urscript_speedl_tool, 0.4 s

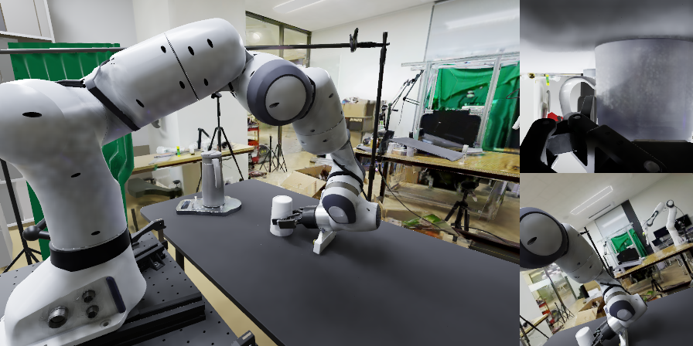R 74 405 827, -74 30 60, -63 -1 -78, 83. Camera 456, 0 27 96, 100 0 0

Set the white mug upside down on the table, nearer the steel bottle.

speedl(in_tool([0.009, 0.001, -0.053, 0.00, 0.00, 0.00]), a=5)
rq_move(0)
